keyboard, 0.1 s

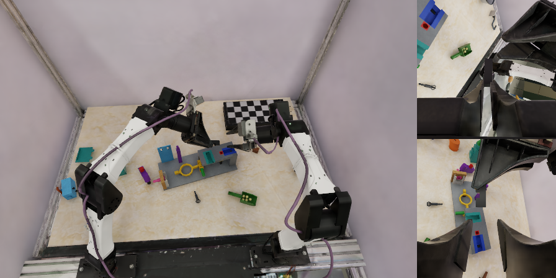R 73 696 471, -96 29 7, -7 -45 89, 43. L -2 700 462, 85 52 2, 50 -80 -32, 13. Camera 983, 0 83 56, 100 0 0

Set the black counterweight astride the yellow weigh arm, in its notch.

L> x13
